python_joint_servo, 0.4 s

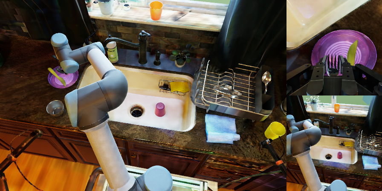R joints -143 -44 65 -122 -86 160, 557 613 80, 11 17 -98, -85 53 0, 24. Camera -204 27 1118, 54 9 -84, 17 -99 0
arm.servo_j([-2.492, -0.772, 1.142, -2.129, -1.502, 2.786])
arm.gripper.move(0.024)

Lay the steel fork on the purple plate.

arm.servo_j([-2.493, -0.724, 1.186, -2.222, -1.501, 2.786])
arm.gripper.move(0.000)
